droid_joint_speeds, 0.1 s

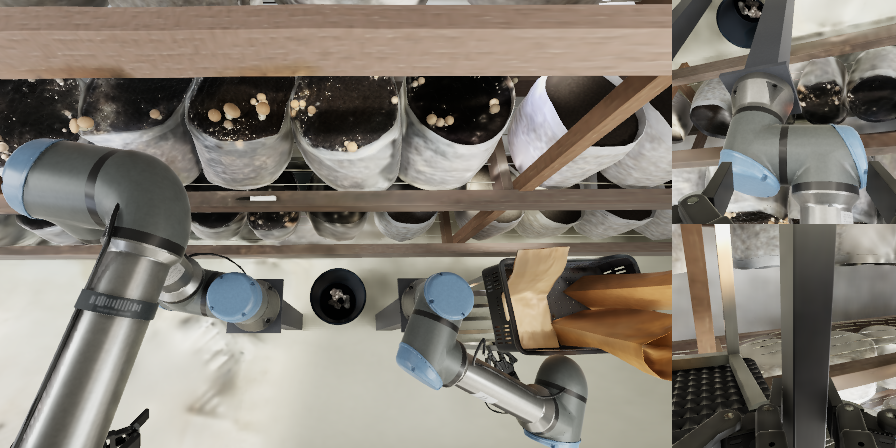R joints 154 -200 -42 -124 133 -4, -128 -625 556, 93 37 7, -37 93 0, 28. L joints 80 -78 -101 -126 96 1, -211 406 1270, 54 -21 -81, 26 96 -7, 87. Camera -103 13 1931, 35 0 -94, -1 -100 0

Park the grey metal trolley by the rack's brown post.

[0.06, 0.09, -0.29, 0.20, 0.06, -0.01, 1.00, 0.00, 0.00, 0.00, 0.00, 0.00, 0.00, 0.00]
